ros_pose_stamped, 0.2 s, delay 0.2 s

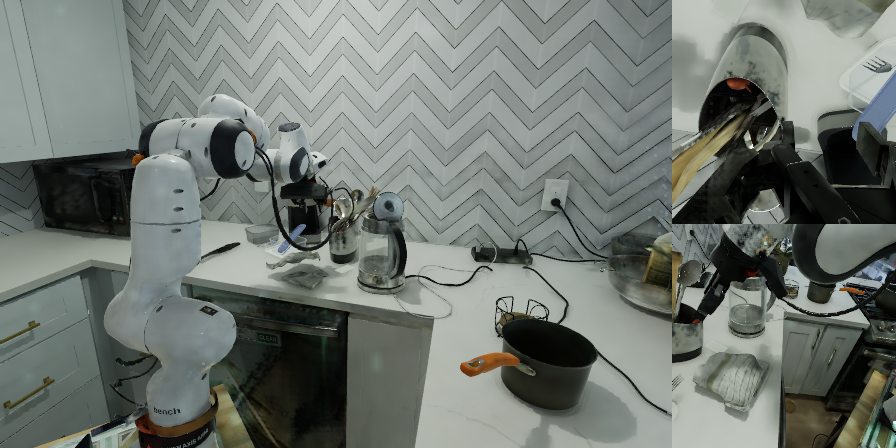R 544 480 228, 40 36 -84, -75 66 -8, 47. Camera -47 -659 549, 50 82 -28, 86 -52 0
pose: {position: {x: 0.5440, y: 0.4795, z: 0.2279}, orientation: {x: -0.407, y: 0.869, z: 0.080, w: 0.268}}
gripper: {position: 0.0467}

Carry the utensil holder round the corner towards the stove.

pose: {position: {x: 0.5693, y: 0.4854, z: 0.2241}, orientation: {x: -0.419, y: 0.865, z: 0.077, w: 0.267}}
gripper: {position: 0.0466}
